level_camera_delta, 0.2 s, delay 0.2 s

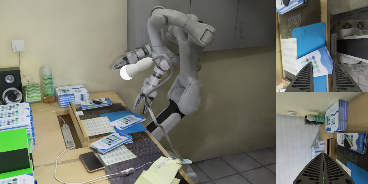R -171 553 1998, -86 39 -32, 36 92 13, 0. L 9 763 1755, -44 88 -15, 84 47 28, 64. Camera 820, 0 34 94, 100 0 0

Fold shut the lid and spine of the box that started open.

R500500500500500500500 L504497507501500500501
